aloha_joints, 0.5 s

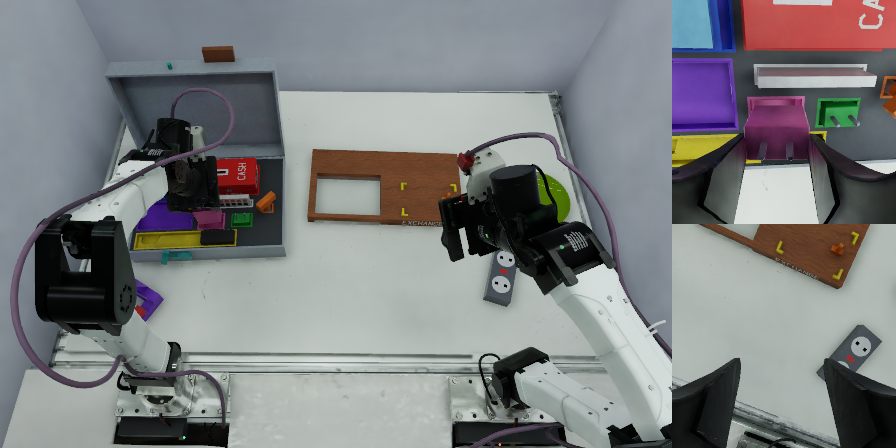R joints 23 53 57 -48 1 1, 236 -209 242, 65 26 -71, 38 -93 1, 67. L joints -2 94 64 -34 2 -8, 361 284 110, 44 -5 -90, 8 -99 9, 48. Camera -166 6 976, 49 0 -87, 1 -100 0
[-0.030, 1.646, 1.124, -0.588, 0.039, -0.142, 0.54, 0.401, 0.930, 0.993, -0.842, 0.015, 0.010, 0.76]

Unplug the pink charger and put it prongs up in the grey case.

[-0.032, 1.676, 1.145, -0.609, 0.044, -0.140, 0.39, 0.401, 0.930, 0.993, -0.842, 0.015, 0.010, 0.77]
